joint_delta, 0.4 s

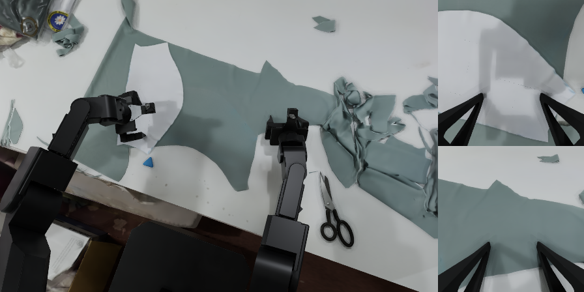R joints -49 4 12 -27 -8 17 23, 701 -158 14, 74 26 -62, 33 -94 0, 80. L joints 48 -28 -35 45 29 -60 -54, 547 270 16, 17 -30 -94, -88 -47 -2, 100. Camera 388 -45 1070, 15 5 -99, 33 -94 0

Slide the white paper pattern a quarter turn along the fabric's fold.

R515501503506503500508501 L515454455454419398612500
